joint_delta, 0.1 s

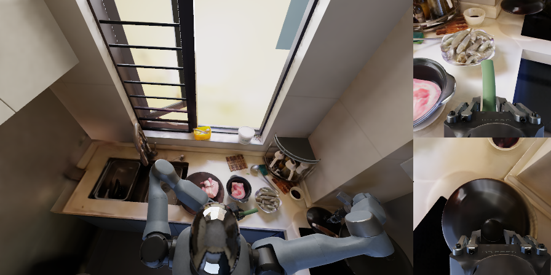R joints -90 -28 -3 61 65 2 -59, 269 -743 332, -2 3 -100, 64 -77 -4, 41. L joints 151 76 -94 -125 -103 14 -42, 264 -211 323, 22 -66 -72, -95 -32 0, 28. Camera -56 25 1433, 64 4 -76, 8 -100 2

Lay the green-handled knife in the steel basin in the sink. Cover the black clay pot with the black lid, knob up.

R539471471564510478526479 L486453513466515501514476
